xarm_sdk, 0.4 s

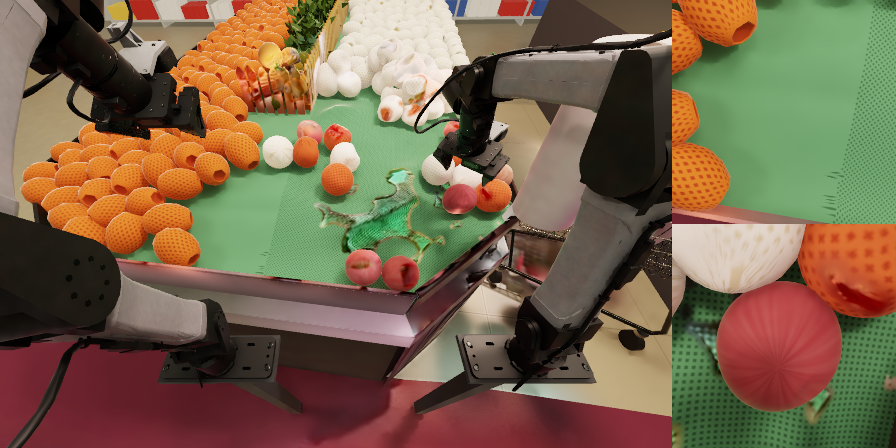R 376 -250 79, 17 -25 -95, -72 -69 5, 93. L 274 318 275, 47 1 -88, 0 -100 -1, 94. Camera -121 36 511, 63 4 -78, 1 -100 -4
right.set_servo_cartesian([375.9, -249.5, 79.4, 176.9, -17.2, -45.3])
right.set_gripper_position(845)
left.set_servo_cartesian([274.0, 317.7, 275.5, -179.1, -28.3, -0.3])
left.set_gripper_position(850)

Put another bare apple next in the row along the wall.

right.set_servo_cartesian([382.4, -263.6, 12.6, 178.3, -17.2, -51.9])
right.set_gripper_position(850)
left.set_servo_cartesian([274.0, 317.7, 275.6, -179.1, -28.3, -0.3])
